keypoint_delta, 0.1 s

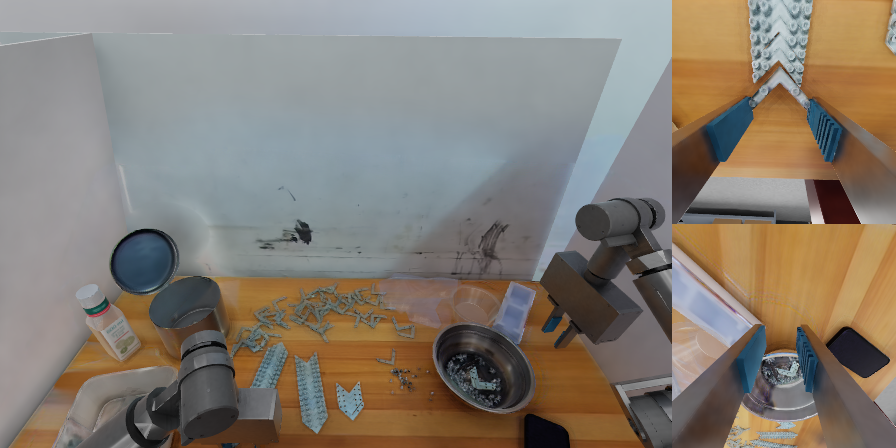R 453 565 393, 0 100 1, 15 1 -99, 28. L -156 651 221, 0 100 0, 100 0 1, 49. Base. Camera 691, 0 59 81, 100 -1 0

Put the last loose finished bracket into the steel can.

R500500500499500504501500496 L499499502457500501542500501 B500500500
